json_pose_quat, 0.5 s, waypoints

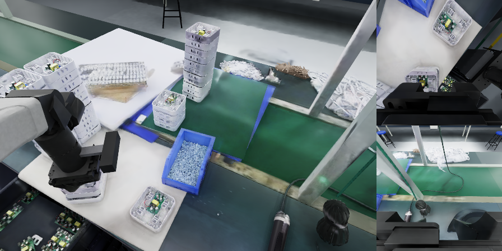R 343 -274 229, 75 2 -66, 2 -100 -1, 74. L 172 419 99, 1 -8 -100, -82 -57 3, 22. Camera 82 59 585, 61 31 -73, 47 -88 2
{"right": {"position": [0.343, -0.274, 0.229], "rotation": [0.007, -0.912, -0.006, -0.410], "gripper": 0.074}, "left": {"position": [0.172, 0.419, 0.099], "rotation": [0.031, 0.885, -0.464, 0.023], "gripper": 0.022}}

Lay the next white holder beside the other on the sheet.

{"left": {"position": [0.182, 0.421, 0.077], "rotation": [0.020, 0.881, -0.471, 0.037], "gripper": 0.021}}
